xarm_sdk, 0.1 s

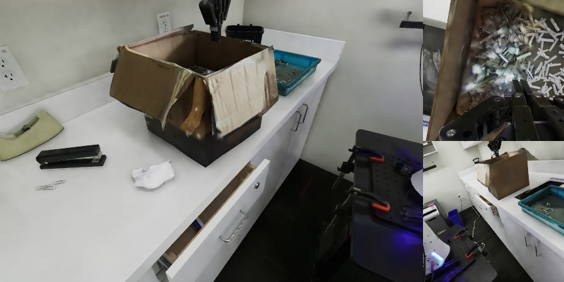R 658 87 286, 0 0 -100, -3 100 0, 5. Camera 398 623 439, 35 -68 -64, -89 -45 -1
arm.set_servo_cartesian([657.9, 86.9, 285.9, -179.8, -0.1, -178.5])
arm.set_gripper_position(47)

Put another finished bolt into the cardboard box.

arm.set_servo_cartesian([657.9, 87.0, 285.9, -179.9, -0.1, -178.4])
arm.set_gripper_position(175)
